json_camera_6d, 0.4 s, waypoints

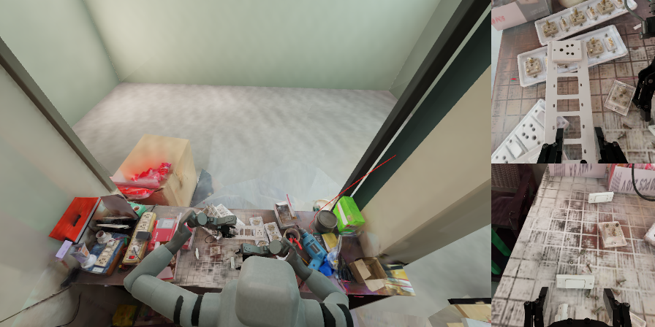R -42 528 1053, -79 45 41, -6 -72 69, 70. L -73 390 1110, 63 47 62, -2 81 -59, 39. Camera 1170, 2 -69 -73
{"right": {"position": [-0.042, 0.528, 1.053], "rotation": [-0.604, -0.522, -0.602, -0.059, -0.724, 0.688], "gripper": 0.070}, "left": {"position": [-0.073, 0.390, 1.110], "rotation": [0.776, -0.358, -0.519, -0.021, 0.808, -0.589], "gripper": 0.039}}

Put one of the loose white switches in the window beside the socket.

{"right": {"position": [-0.061, 0.545, 1.068], "rotation": [-0.603, -0.528, -0.598, -0.044, -0.726, 0.686], "gripper": 0.070}, "left": {"position": [-0.073, 0.390, 1.110], "rotation": [0.776, -0.358, -0.520, -0.022, 0.808, -0.588], "gripper": 0.038}}
